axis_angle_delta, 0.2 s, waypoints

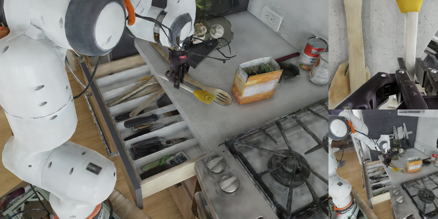R 523 77 45, -2 -6 -100, -100 -7 3, 17. Camera -99 -367 762, 51 42 -75, 65 -76 1

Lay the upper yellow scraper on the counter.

position: 0.2 -4.1 -0.2; rotation: -0.18 -0.28 -0.94 7.6; gripper: 0.0
